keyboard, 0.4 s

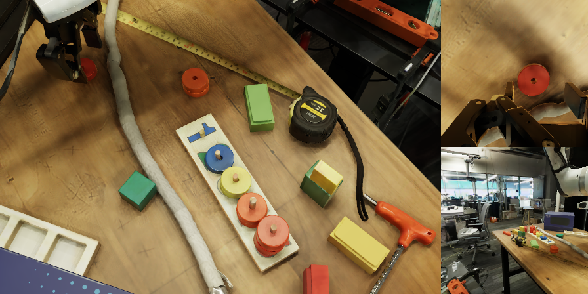R -179 538 420, 3 100 2, 20 -2 98, 56. Camera 560, 2 88 47, 100 -2 0

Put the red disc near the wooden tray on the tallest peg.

> r1 w1 x1
